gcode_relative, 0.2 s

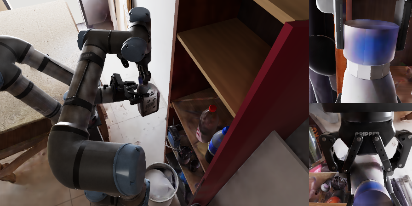R 325 65 486, 0 0 -100, 4 100 0, 45. L 331 62 404, 96 -5 -27, -3 -100 5, 58. Camera 113 -574 1194, 23 56 -80, 92 -39 0

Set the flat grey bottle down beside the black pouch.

T1 G91 G1 X0.2 Y0.6 Z-1.8 A0.0 B0.0 C0.0 S4.8
T2 G91 G1 X0.0 Y0.0 Z0.0 A0.0 B0.0 C0.0 S18.6
